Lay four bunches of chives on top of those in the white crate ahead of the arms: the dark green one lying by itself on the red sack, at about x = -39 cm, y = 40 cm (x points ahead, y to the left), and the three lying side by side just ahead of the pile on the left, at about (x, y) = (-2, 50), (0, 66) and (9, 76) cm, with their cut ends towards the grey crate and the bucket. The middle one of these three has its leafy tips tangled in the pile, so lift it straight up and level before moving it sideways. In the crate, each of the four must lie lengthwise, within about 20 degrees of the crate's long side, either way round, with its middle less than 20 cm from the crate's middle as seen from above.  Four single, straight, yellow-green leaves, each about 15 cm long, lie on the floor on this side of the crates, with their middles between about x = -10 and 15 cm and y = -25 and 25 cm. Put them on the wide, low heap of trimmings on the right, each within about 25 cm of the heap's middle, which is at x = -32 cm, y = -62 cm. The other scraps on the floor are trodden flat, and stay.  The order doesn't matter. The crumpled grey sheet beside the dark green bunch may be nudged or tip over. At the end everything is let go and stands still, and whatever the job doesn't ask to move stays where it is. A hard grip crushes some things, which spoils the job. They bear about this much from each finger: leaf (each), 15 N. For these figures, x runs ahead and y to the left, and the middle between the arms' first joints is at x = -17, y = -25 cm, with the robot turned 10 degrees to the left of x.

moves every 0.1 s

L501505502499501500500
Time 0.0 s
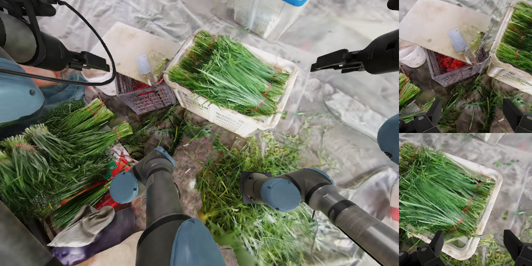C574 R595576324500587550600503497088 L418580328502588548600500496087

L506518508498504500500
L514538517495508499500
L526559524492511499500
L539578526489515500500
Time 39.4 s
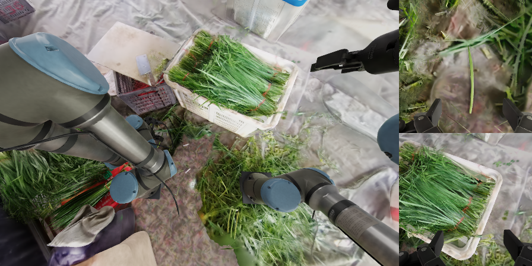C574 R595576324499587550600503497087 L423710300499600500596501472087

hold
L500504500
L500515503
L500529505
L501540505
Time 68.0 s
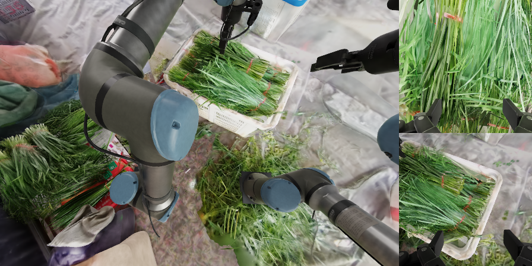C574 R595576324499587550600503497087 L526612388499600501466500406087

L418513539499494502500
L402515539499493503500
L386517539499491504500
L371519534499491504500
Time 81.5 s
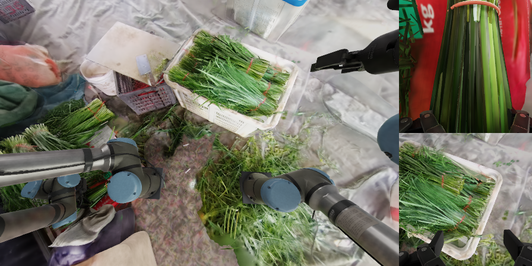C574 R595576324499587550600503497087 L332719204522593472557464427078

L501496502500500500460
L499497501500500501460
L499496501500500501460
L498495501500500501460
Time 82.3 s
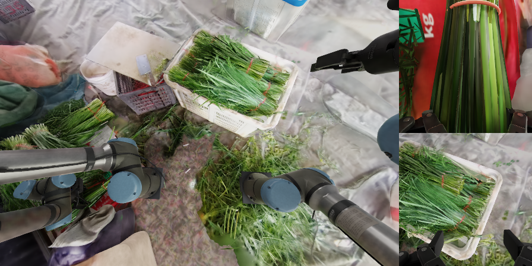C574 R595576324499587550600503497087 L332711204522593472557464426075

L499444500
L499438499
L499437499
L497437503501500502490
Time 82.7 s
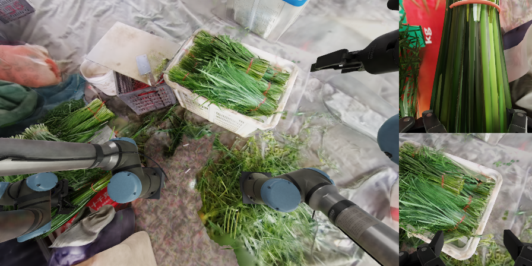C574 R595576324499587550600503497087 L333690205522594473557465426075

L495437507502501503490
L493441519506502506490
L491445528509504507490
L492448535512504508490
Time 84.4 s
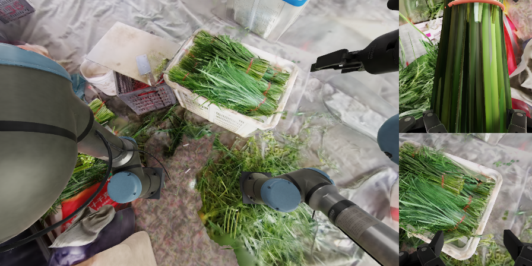C574 R595576324499587550600503497087 L328643230500600501552501414074

hold
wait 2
L499500502
L497498507
L494497516500502500490
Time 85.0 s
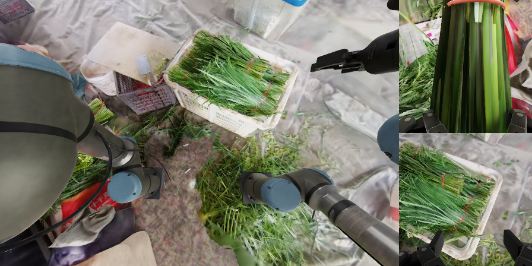C574 R595576324499587550600503497087 L327642231499600501552501414074

L492495526500503499490
L490493535500505499490
L490490544500505499490
L490489553500507500490
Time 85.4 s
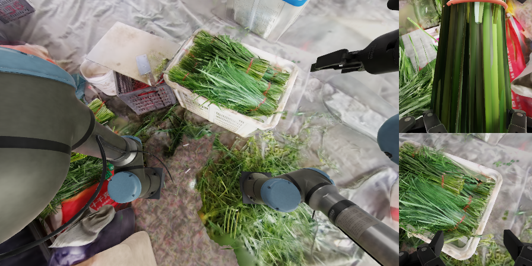C574 R595576324499587550600503497087 L323639245500600501547501412074

L492488564500507500490
L494487573500508500490
L500486581500509499490
L506486588500510499490
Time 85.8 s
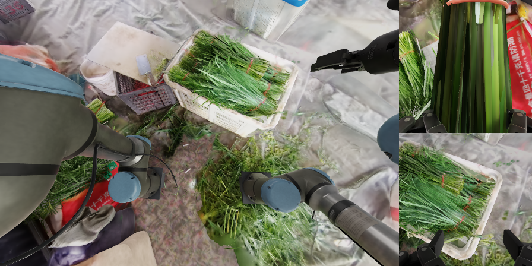C574 R595576324499587550600503497087 L321634271500600501537501407074

L514485595499510499490
L523485602499510500490
L535484606500511500490
L547485609500512500490
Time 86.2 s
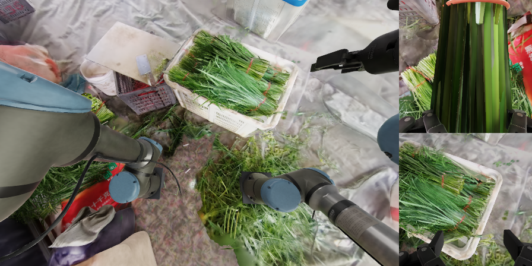C574 R595576324499587550600503497087 L330628308500600501524500403074

L560484610500512499490
L573485609499512500490
L587485605500512500490
L600487599500513500490
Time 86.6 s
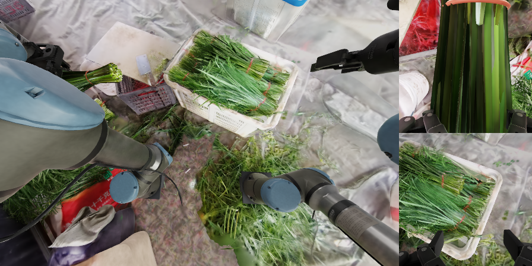C574 R595576324499587550600503497087 L357622348500600500509500400074

L612487590500513500490
L623488581499513500490
L632489569499512500490
L638490557499512500490
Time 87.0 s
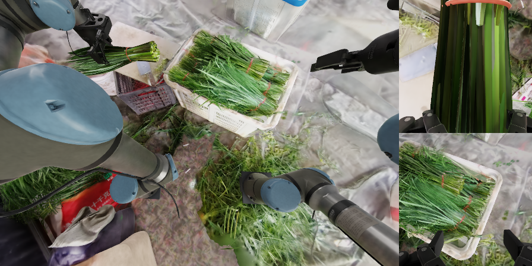C574 R595576324499587550600503497087 L401617377501600500493500400074

L643491542500512500490
L645491529500512500490
L645492515500511500490
L641493503500510500490
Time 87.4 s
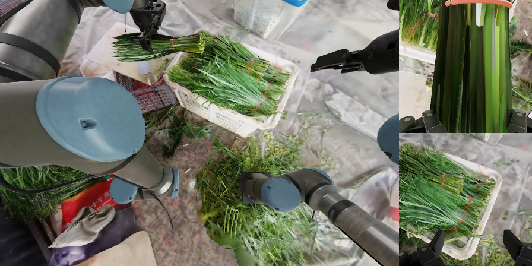C574 R595576324499587550600503497087 L453614388501600500479500402074

L635495492500510500490
L627496482500510500490
L618496475500509501490
L607497469500508501490
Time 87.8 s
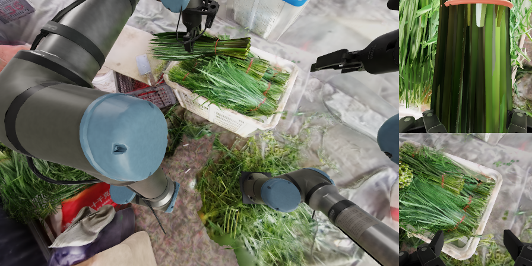C574 R595576324499587550600503497087 L498612383500600500467501405074

L595498467500507501490
L582499466499506500490
L568499468500505500490
L553499473500504500490
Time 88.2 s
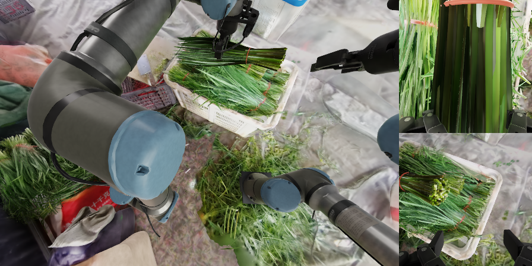C574 R595576324499587550600503497087 L527611371500600500460500408074

L538500479500503500490
L523500488
L510502494
L502502498
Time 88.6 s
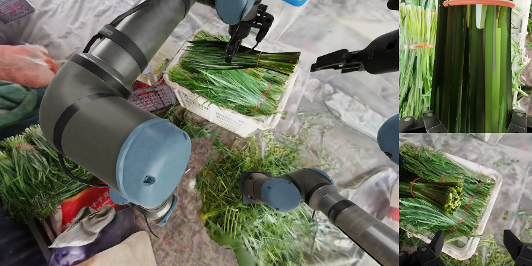C574 R595576324499587550600503497087 L535610367500600500459500409074

L500502500
hold
hold
hold
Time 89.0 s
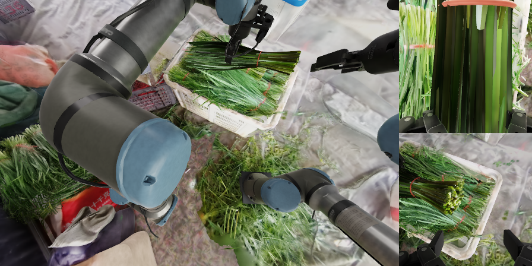C574 R595576324499587550600503497087 L535610367500600500459500409074

L500524502502500505490
L500565502506500512490
L499582499507500516490
L498554498504500510490
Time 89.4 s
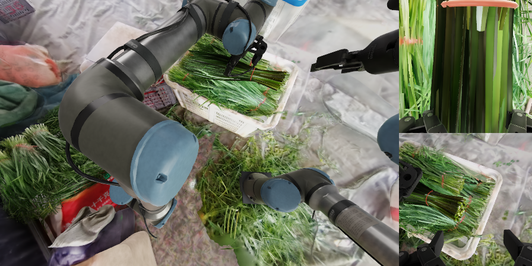C574 R595576324499587550600503497087 L535630367487599506459500409074

L499516499501500503490
hold
hold
hold
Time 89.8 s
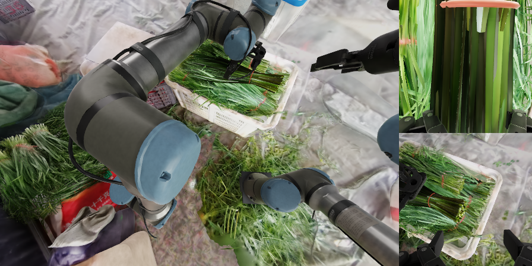C574 R595576324499587550600503497087 L535632367486599506459500409074

L499500500
L499501500
L500502500
hold
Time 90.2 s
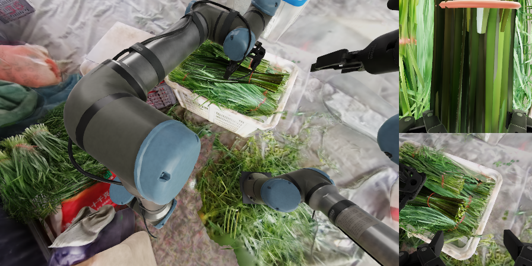C574 R595576324499587550600503497087 L535632367486599506459500409074

L500502500
L500503500
L500504500
L500500500
hold
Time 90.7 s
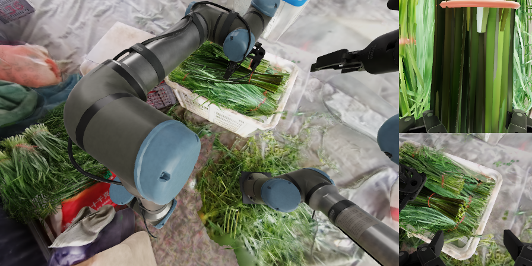C574 R595576324499587550600503497087 L535633367486599507459500409074

hold
hold
L500500500500500500514
L500500500500500500514
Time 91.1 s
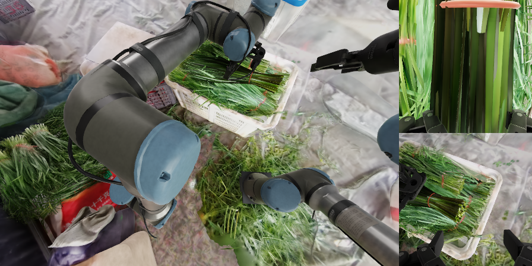C574 R595576324499587550600503497087 L535633367486599506459500409076

L500500500500500500514
L500500500500500500509
L501489500496500492500
L501477499493500484500
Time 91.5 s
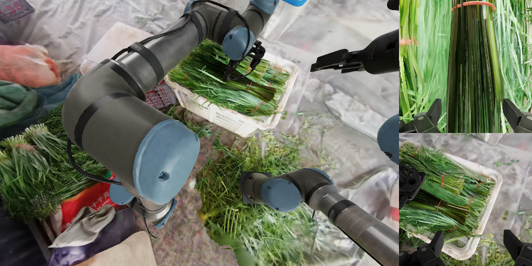C574 R595576324499587550600503497087 L535631367491600504459500409088

L501458500494500486500
L501450499497500494500
L501443500
L500443499500498500500
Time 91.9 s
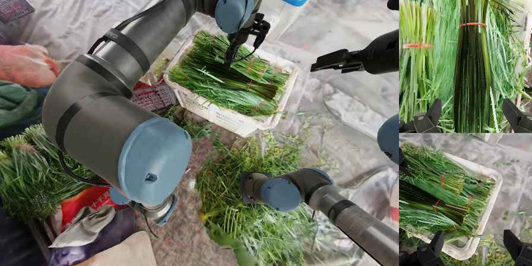C574 R595576324499587550600503497087 L535613367500600500459500409088

L500449499
L500456499500497500500
L500474499
L501490500
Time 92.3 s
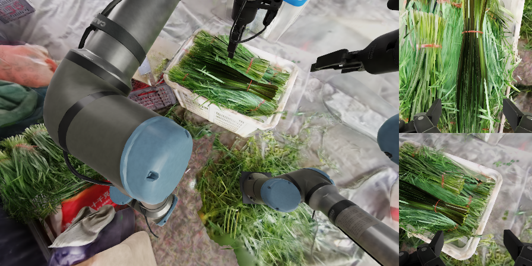C574 R595576324499587550600503497087 L535598367500600500461501408088

L500502499
L501502499
L501502499
L501502500
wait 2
L496501503
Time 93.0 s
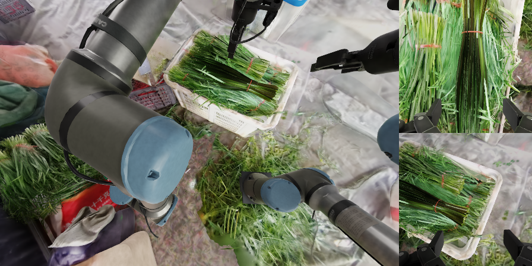C574 R595576324499587550600503497087 L535599367500600500461500408088

L485504514500497500500
L468509531500494500500
L448514548500491500500
L428520559500489500500
